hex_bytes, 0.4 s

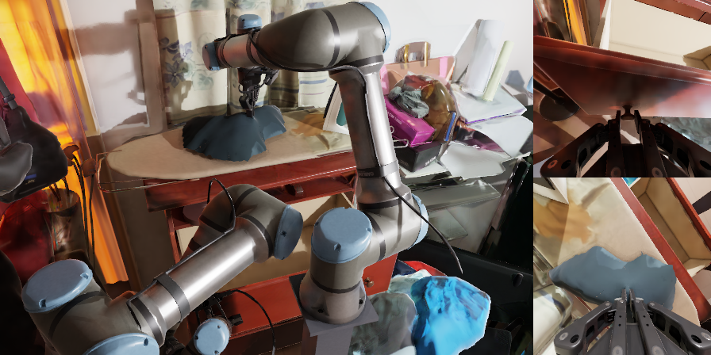R -56 700 1285, 0 100 0, -34 0 -94, 9. L -134 1100 728, -3 76 64, 92 -23 31, 29. Camera 817, 0 61 80, 100 0 0

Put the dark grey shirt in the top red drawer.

80280565B801801800FFF800800800800800800FFD
